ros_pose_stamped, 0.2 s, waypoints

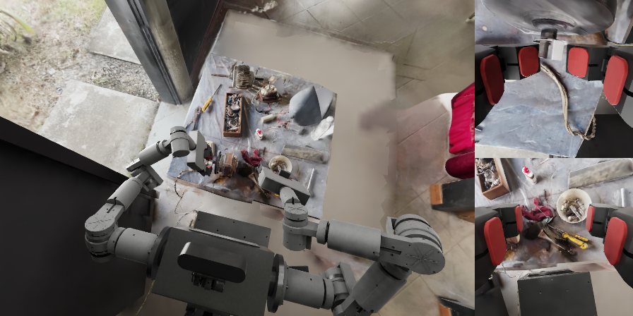R 419 -147 299, 48 7 -88, -16 -97 -16, 106. L 443 206 56, 2 -16 -99, -99 -16 1, 9. Camera 128 -36 1303, 30 7 -95, 23 -97 0
right_pose: {position: {x: 0.4192, y: -0.1473, z: 0.2990}, orientation: {x: -0.963, y: 0.097, z: -0.243, w: 0.059}}
right_gripper: {position: 0.1060}
left_pose: {position: {x: 0.4426, y: 0.2056, z: 0.0557}, orientation: {x: 0.760, y: -0.644, z: 0.061, w: 0.056}}
left_gripper: {position: 0.0085}

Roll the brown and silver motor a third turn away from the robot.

right_pose: {position: {x: 0.4207, y: -0.1481, z: 0.3004}, orientation: {x: -0.963, y: 0.098, z: -0.243, w: 0.058}}
left_pose: {position: {x: 0.4409, y: 0.2045, z: 0.0554}, orientation: {x: 0.764, y: -0.640, z: 0.060, w: 0.055}}
left_gripper: {position: 0.0003}
